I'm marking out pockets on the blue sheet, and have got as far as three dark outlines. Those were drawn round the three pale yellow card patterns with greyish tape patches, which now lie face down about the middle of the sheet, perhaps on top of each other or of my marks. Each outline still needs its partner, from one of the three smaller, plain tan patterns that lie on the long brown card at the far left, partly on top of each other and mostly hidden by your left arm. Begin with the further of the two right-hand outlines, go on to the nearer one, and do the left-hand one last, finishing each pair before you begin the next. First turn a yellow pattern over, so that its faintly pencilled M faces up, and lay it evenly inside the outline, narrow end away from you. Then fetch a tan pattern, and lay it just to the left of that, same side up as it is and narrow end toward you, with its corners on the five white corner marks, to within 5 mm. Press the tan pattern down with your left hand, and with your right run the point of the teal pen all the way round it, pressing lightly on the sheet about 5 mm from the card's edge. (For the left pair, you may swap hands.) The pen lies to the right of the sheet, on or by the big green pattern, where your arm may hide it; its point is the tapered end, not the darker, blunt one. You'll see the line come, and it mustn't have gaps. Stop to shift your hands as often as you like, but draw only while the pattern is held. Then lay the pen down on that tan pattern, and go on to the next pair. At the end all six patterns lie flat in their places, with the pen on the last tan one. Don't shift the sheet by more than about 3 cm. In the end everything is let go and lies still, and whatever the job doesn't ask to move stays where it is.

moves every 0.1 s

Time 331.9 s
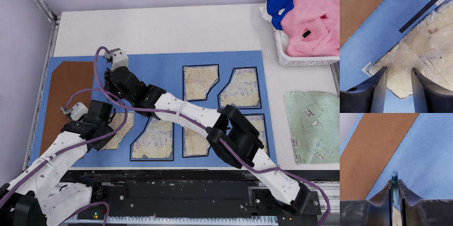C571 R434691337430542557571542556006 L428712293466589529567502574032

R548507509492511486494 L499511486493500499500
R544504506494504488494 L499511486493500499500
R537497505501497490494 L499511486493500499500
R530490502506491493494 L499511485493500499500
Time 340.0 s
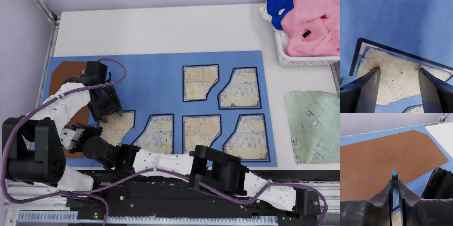C571 R414685301419511557550464578006 L432712314492599514591501542052

R499504500502501497494 L499508495496499501500
R499506499501501497494 L498509494496499501500
R500507499 L498510493496499501500
R502516501 L498510493496499501500
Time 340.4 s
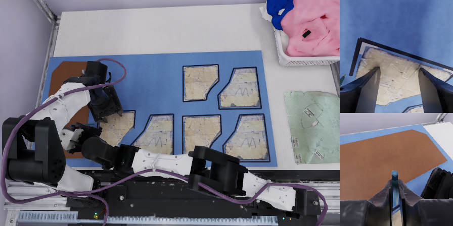C571 R413686301420512558550462578006 L432712314492599514591501542052

R505523504 L498510493496499501500
R504510501496497505494 L498510493496499501500
R503495497492495510494 L498510493496499501500
R507492496486494514494 L498510493496499501500
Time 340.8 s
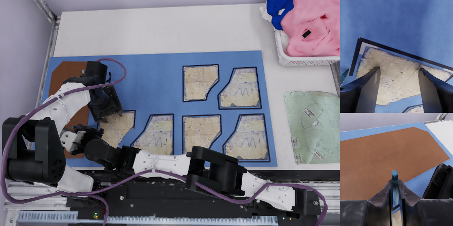C571 R414689300419511558551463578006 L432712314492599514591501542052

R513494496480493514494 L498510493496499501500
R517495494477493514494 L498510493496499501500
R516497491476493513494 L498510493496499501500
R514499488476494511494 L498510493496499501500
